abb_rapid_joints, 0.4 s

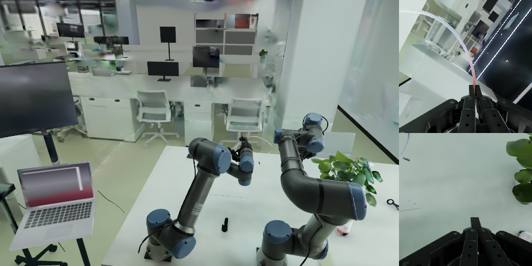R joints -94 -68 -110 -74 89 2, 399 -448 360, 31 -4 -95, -13 -99 0, 0. L joints -126 -125 -97 42 126 234, 622 -142 355, 100 1 0, 0 57 82, 3. Camera -836 -41 1103, 89 13 -44, 14 -99 0
T_ROB_R: MoveAbsJ [-94.5,-68.3,-109.5,-73.8,89.1,2.3], vmax, fine, tool0;
T_ROB_R: g_MoveTo 0.0;
T_ROB_L: MoveAbsJ [-126.0,-125.1,-97.1,41.6,126.3,233.8], vmax, fine, tool0;
T_ROB_L: g_MoveTo 3.3;

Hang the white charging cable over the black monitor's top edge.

T_ROB_R: g_MoveTo 0.4;
T_ROB_L: MoveAbsJ [-123.1,-111.0,-109.4,39.8,126.3,233.8], vmax, fine, tool0;
T_ROB_L: g_MoveTo 0.0;
